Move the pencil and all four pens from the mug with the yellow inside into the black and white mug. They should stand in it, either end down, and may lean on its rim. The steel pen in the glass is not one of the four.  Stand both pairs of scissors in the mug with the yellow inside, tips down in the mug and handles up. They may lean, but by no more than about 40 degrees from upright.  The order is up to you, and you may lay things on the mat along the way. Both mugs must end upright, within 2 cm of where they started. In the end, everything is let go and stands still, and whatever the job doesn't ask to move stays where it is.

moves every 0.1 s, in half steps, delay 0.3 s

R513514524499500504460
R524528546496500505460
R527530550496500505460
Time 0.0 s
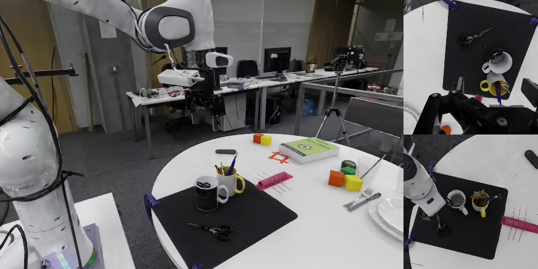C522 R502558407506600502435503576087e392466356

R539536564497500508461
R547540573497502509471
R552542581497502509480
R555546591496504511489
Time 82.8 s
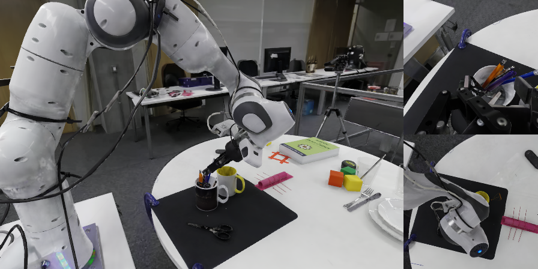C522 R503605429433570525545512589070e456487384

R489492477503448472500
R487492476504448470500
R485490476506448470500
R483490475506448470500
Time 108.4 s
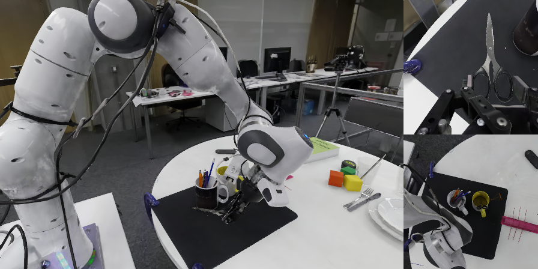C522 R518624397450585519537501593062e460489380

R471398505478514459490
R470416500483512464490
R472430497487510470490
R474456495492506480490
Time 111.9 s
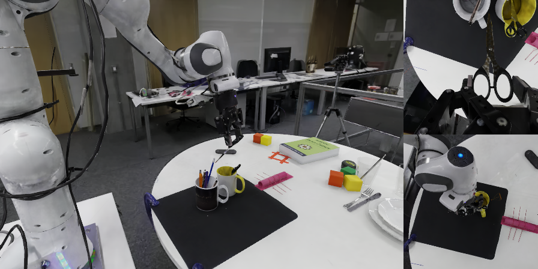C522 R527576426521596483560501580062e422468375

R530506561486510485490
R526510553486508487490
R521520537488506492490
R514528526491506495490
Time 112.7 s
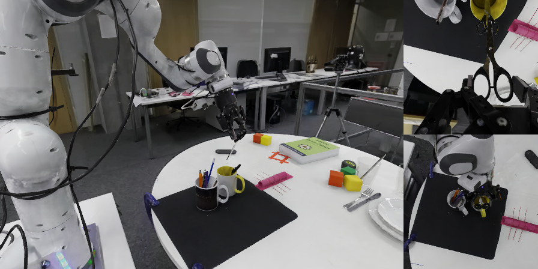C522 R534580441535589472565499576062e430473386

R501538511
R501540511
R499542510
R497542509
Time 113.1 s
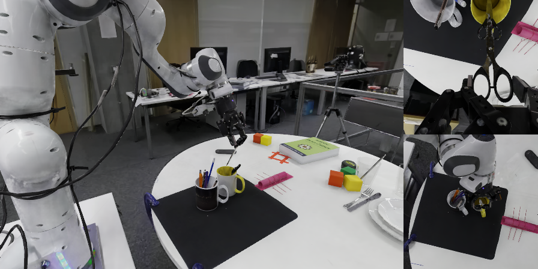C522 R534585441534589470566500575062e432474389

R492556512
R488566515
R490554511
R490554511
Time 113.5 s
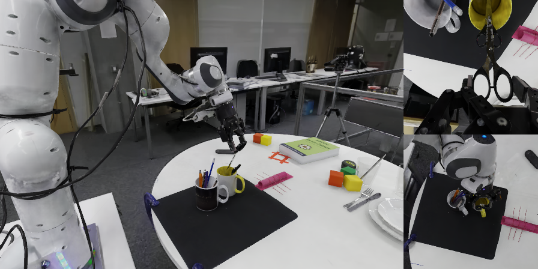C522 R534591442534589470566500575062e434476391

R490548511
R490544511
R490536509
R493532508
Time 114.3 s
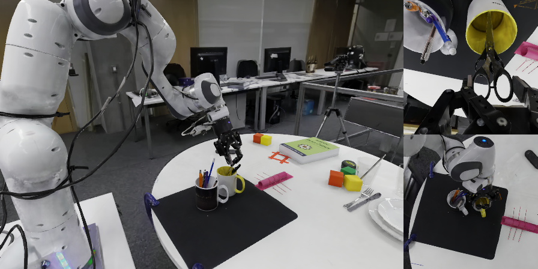C522 R531607445534589470566501575062e439481397

R496518505
R496516505
R499510504503500499514
R499504502503500499513
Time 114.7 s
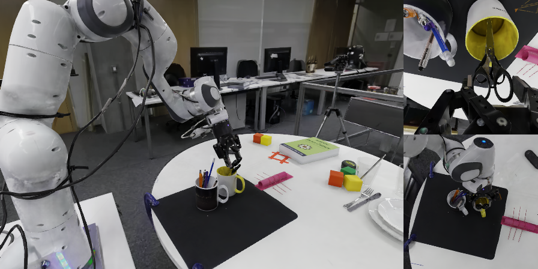C522 R531609446534589470566501575062e439482398

R500500500500500500513
R501498498500500500508
hold
hold
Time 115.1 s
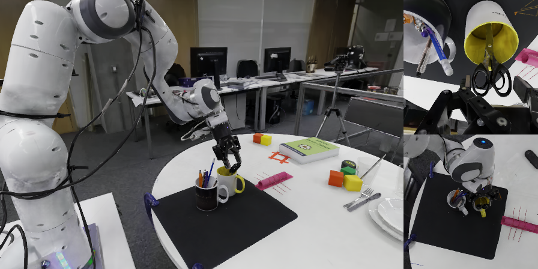C522 R530611446534589470566500575071e440483399

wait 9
R488468511
R476438519
R469398523
R464368519
R466358514
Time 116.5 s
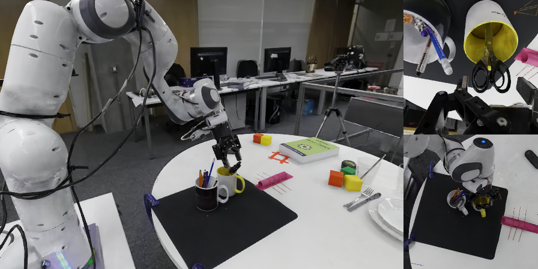C522 R530610447535589471565499576075e439482399

R468362508500500506500
R472388503499500508500
R475412500499500508500
R479450499499500508500
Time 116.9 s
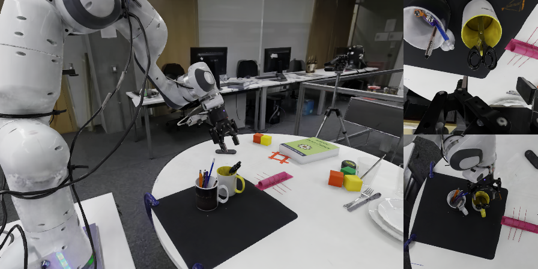C522 R528593451537588471565497576075e433477394

R483478500499500508500
R483494500497500509500
R485502501497500509500
R485502501497502509500
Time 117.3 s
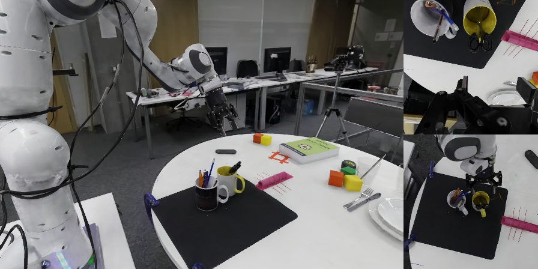C522 R527579451538588472565496576075e428473389

R487502502499502508500
R490500503500500506500
R497500503
hold
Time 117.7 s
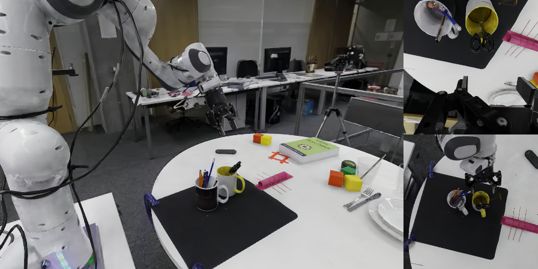C522 R525579450536588471565498576075e428473389

hold
R504500499
R504502499
hold
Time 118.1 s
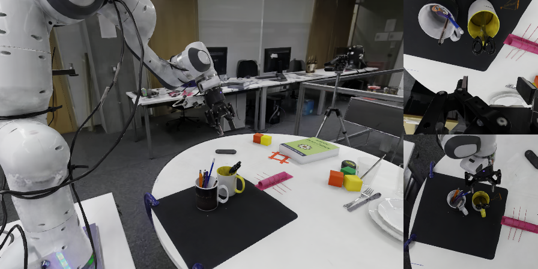C522 R524579451534589471565500576075e428473389

hold
hold
hold
hold
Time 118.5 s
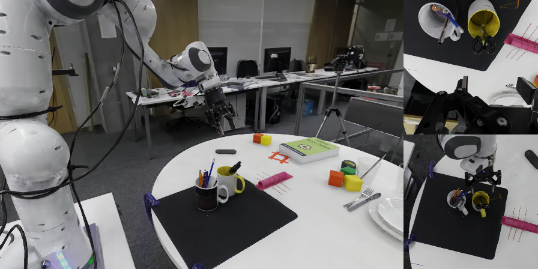C522 R525579451534589471565500576075e428473389

hold
hold
hold
hold
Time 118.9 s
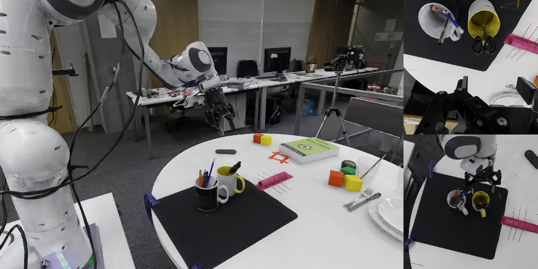C522 R525579451534589471565500576075e428473389

hold
hold
hold
hold
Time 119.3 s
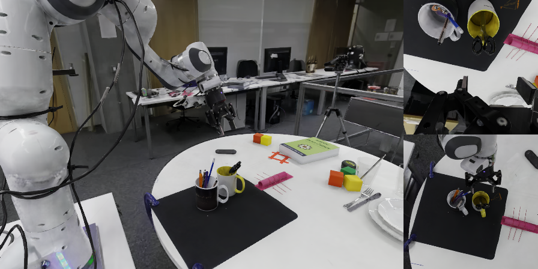C522 R525579451534589471565500576075e428473389

hold
hold
hold
hold
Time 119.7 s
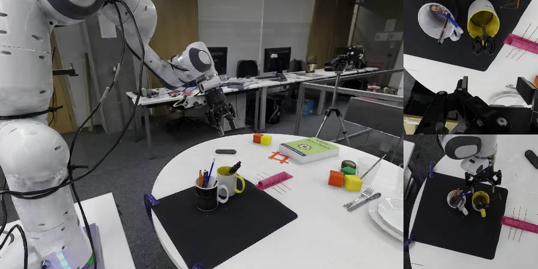C522 R525579451534589471565500576075e428473389

done
